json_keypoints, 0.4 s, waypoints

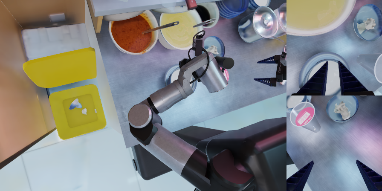R 243 -355 140, 28 51 -81, 73 -66 -17, 103. L 352 1 116, 26 -37 -89, -32 -91 28, 26. Camera 278 495 887, -1 -30 -96, -25 -92 29
{"right": {"points": [210.2, -416.9, 237.7, 198.5, -315.0, 150.3, 288.4, -395.9, 130.0]}, "left": {"points": [321.2, 45.1, 223.5, 345.2, -19.8, 122.8, 359.6, 21.6, 109.9]}}

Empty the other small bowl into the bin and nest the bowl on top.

{"right": {"points": [210.3, -416.9, 237.8, 198.2, -314.9, 150.4, 288.7, -396.3, 130.0]}, "left": {"points": [350.6, -68.5, 196.3, 401.3, -140.0, 111.0, 414.4, -97.4, 96.1]}}
